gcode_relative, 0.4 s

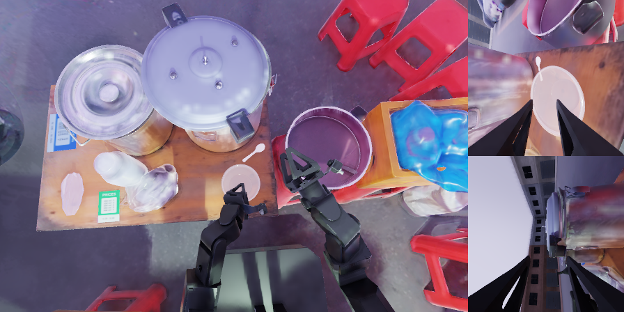R 511 -12 388, 89 46 4, 0 8 -100, 58. L 461 101 107, 71 -32 -62, -69 -18 -70, 38. Camera 358 131 1068, 23 -1 -97, -8 -100 -1

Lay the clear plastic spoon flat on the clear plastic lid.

T2 G91 G1 X29.4 Y-34.7 Z3.7 A-1.0 B13.7 C9.1 S53.6
